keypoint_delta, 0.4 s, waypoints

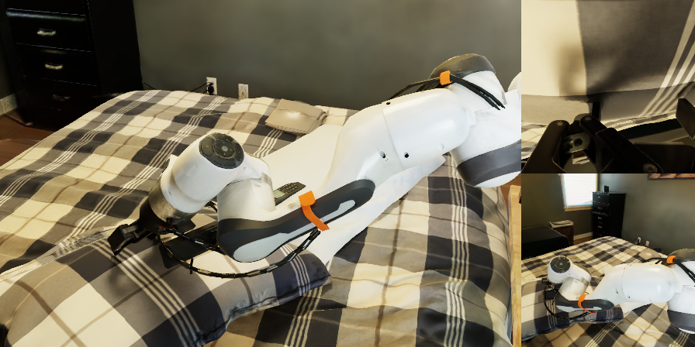R -254 610 813, -57 76 32, -64 -17 -75, 77. Camera 831, 0 49 87, 100 0 0

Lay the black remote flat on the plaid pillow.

R556464565484503484516513471
